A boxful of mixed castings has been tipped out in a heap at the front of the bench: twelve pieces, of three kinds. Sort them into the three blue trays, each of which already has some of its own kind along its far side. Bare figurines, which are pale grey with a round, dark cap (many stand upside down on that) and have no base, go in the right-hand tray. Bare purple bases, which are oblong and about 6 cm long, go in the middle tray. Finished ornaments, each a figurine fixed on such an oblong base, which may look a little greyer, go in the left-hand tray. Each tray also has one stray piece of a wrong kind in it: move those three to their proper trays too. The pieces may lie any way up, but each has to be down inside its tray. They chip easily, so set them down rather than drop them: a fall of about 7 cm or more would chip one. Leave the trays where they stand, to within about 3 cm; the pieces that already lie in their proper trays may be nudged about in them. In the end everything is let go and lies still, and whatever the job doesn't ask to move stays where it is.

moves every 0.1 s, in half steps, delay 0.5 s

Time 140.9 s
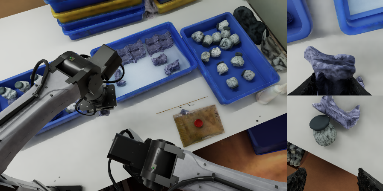C569 R494656255484599503565509575062 L464648294499600497599501517033

R475474507507502511500
R475474507507502511500
R477478505507502511500
R486484502505500507500
R494490501
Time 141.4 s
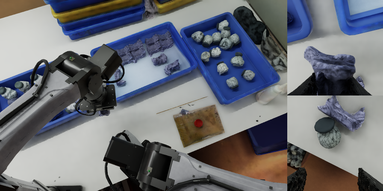C569 R493656254483599503565509575062 L464648294499600497599501517033

R498492502
R500494500
R500494500
R500494500
R500496498
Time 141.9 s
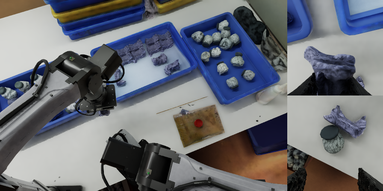C569 R490654255480598506566509575062 L464648294499600497599501517033

R500496498
R500496500
R500496500
R500496500
R500496500
R500496500
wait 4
R496518501496500487500
R490536503491500477500
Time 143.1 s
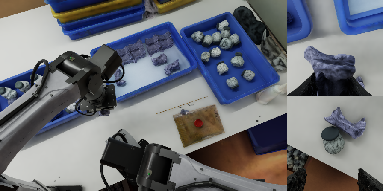C569 R489653255479598506566509575062 L464648294499600497599501517033

R488558502487500462500
R501588496483500447500
R520602491485500451500
R530598488487500462500
R534584487491500475500
R532580488493500479500
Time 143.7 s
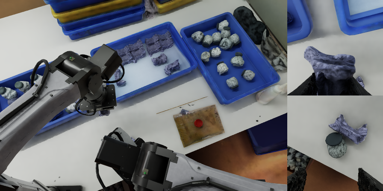C569 R485652256479597506566509575062 L464648294499600497599501517033

R530586488493500481500
R526588489494500483500
R524576489494500485494
R524560489494500485494
R522548489494500485489
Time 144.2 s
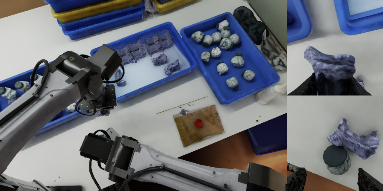C569 R483663257493600502566503575062 L464648294499600497599501517033

R524546489494500485489
R526546488494500483489
R528546488492500483489
R526542488492500485489 L511500522502498500500
R520532485491500489489 L522500544
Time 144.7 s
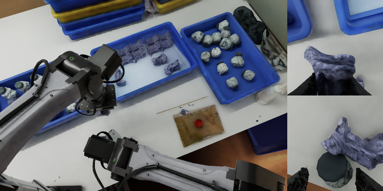C569 R483669257494600502566502575055 L464648294499600497599501517033

R520514485491500489489 L533504567502496498500
R523498483491500489494 L532516571498494502500
R523484483491500489494 L529520567495492503500
R525462483491500489494 L527518564493492503500
R525442481491500489504 L523518564493490505500
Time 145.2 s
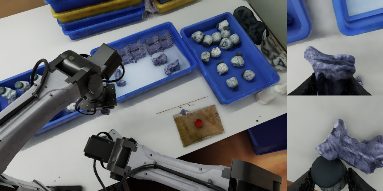C569 R484671257496600503567500575039 L466646298501600500599499517033

R516424486495500495500 L521518564493490505500
R524414501496498499500 L517524563493490503500
R540408514 L515526563496490501500
R551398525498494502500 L516528561498490500500
R561406541497494504500 L513546554498490500500
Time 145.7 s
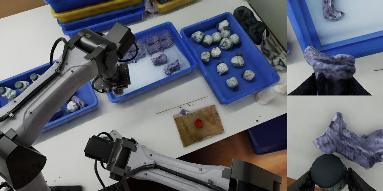C569 R486669256501600501566499575039 L477646315505600506598494518033

R569422552499492506500 L510566546498490502500
R581442554499490504500 L508582542496490501500
R568460534498490502500 L505570535496492501500
R568468530496488499500 L502574531496492501500
R570468534498486500500 L499580522496490501500
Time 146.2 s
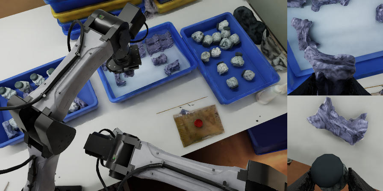C569 R491660259503600500566498575039 L485646331509599513597488521033

R583468544498486502500 L496596516493490503500
R568464534499490504500 L493592509491492505500
R564464533499488504500 L491586509489492507500
R566468534500486502500 L493580509489494507500
R579470539498486502500 L491582505487494508500
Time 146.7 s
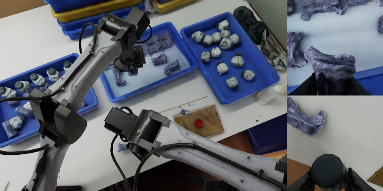C569 R501656268502600500564498576039 L486655335508599511597490524033

R567470530498490502500 L489566505489496507500
R567468530500488502500 L489552505491496505500
R567468530500484502500 L489544505493496505500
R578470537500484502500 L489544505495496503500
R567470528500488502500 L488544502493496505500
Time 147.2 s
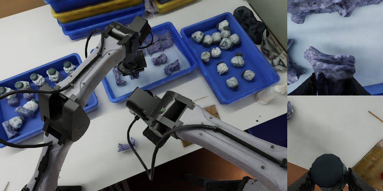C569 R514655279502600500562499578039 L487668336505600507596493527033

R565470523500488502500 L486542498493496505500
R567470526500486502500 L484542498491496505500
R578470533500486502500 L486540498493496505500
R565470525500488502500 L484540498493496505500
R561468525500486502500 L486538498493496505521
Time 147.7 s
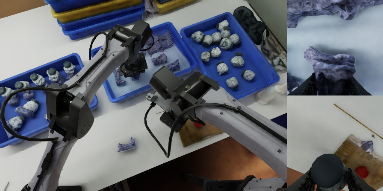C569 R526654289502600500561499580039 L487671336505600506596494527033

R560466531500484502500 L486536496493496505521
R569464542500484502500 L489528494493498505514
R555466536501490504500 L493518495
R554474536500488502500 L496504497
R556480534496486501500
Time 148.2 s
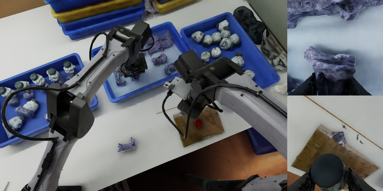C569 R537654297502600499558499582039 L487672337505600505596494527040

R566478546498486502500
R554478534498488502500
R551478527498488502500 L500476498502500498500
R549478527496486501500 L500450498505498497500
R537478521498488502500 L499422496509498495500
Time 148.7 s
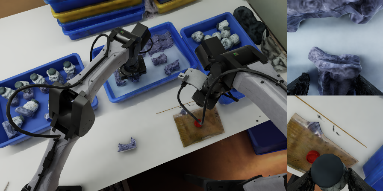C569 R548652305502600500554499584039 L486676336503600503596496528053

R527480510498492502500 L499392494511498493500
R511482495496492501500 L497366492516498490500
R503482492496494501500 L496352469511498493532
R503482494 L497352447507498495532
R503482492 L494370428500498500517
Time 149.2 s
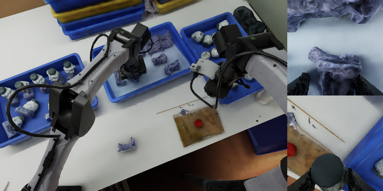C569 R558651313502600501551498586039 L486676336503600503596496529053

R501484494 L493408406493500503500
R501490494 L495438390489500507500
R499494496 L496454382487500508500
L503450422495500503500
L502448428
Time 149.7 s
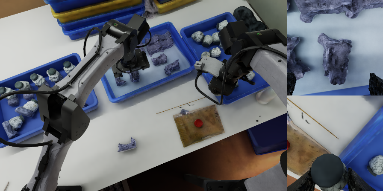C569 R560650314502600500549499587039 L485660334506600507595493532084

L497448423504498499500
L495448406
L509444439511500493500
L512448441513500492500
L509454439511498491500
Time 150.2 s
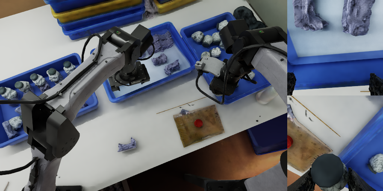C569 R560649313502600498548501588039 L484658317500600497595501532084

L502460417509498495500
L506456440509500493500
L508456441511500493500
L505460434509498493500
L498466415507498495500
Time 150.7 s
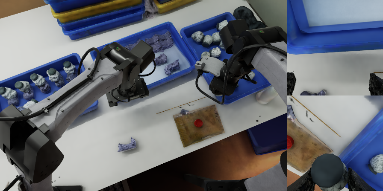C569 R560649313501600498548501588039 L482657301498600494594504533084

L503462436509498493500
L505464438509498493500
L504468442509496493500
L499474435507498495500
L500472441507498495500
